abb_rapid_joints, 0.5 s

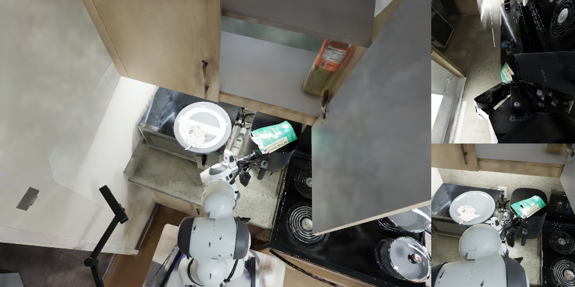R joints 22 0 -13 -147 -118 107 62, 566 -117 304, 66 -75 0, 0 0 -100, 1. Camera 17 -13 1474, 41 11 -91, 27 -96 0
MoveAbsJ [22.3,-0.4,-13.2,-147.0,-118.0,106.6,62.2], vmax, fine, tool0;
g_MoveTo 1.0;

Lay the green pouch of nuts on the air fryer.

MoveAbsJ [22.3,0.4,-13.2,-146.8,-118.2,106.7,62.8], vmax, fine, tool0;
g_MoveTo 0.0;
